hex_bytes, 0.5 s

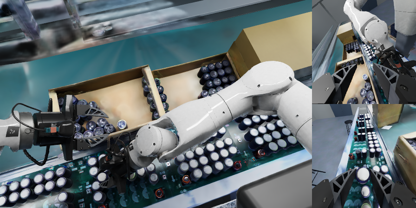R -170 678 85, -72 64 -27, -26 11 96, 35. L -137 491 189, 76 59 29, 3 40 -92, 52. Camera 834, 0 89 46, 100 0 0

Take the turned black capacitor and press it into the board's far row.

7EE7F68597C279D754FFF7E47D47CB8008008006AF
